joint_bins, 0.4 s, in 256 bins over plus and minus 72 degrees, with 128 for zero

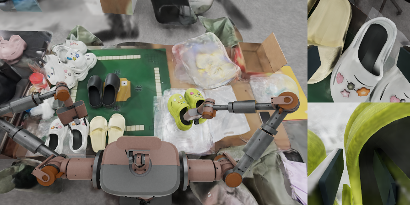R joints 41 61 -44 -123 -70 -46 60, 358 -296 803, 10 16 -98, -27 95 13, 29. L joints -38 35 20 -122 -134 97 79, 262 392 881, -35 -4 -93, -57 80 18, 78. Camera -141 -40 1900, 49 -1 -87, 1 -100 2

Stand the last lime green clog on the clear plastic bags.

128 128 128 128 128 128 128 93 149 141 111 127 120 121 147 255
